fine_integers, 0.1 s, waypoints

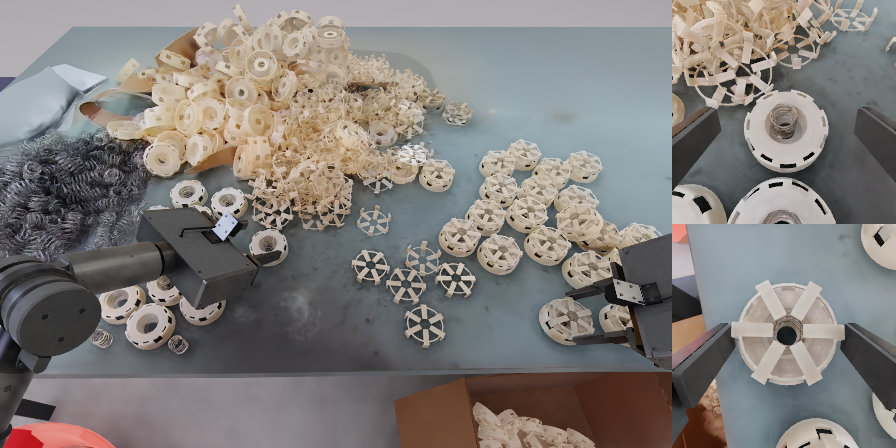R 461 -314 43, 13 50 -86, 97 -24 0, 62. L 589 171 51, 56 -55 -62, -70 -72 0, 77. Camera 279 49 533, 58 -1 -82, -1 -100 1
46085,-31385,4266,-21652,-16964,-5989,6227,58917,17074,5122,23741,-9686,11558,7739

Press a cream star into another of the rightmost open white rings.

46018,-32102,3601,-21825,-16818,-5962,5029,58920,17073,5140,23760,-9630,11512,7692
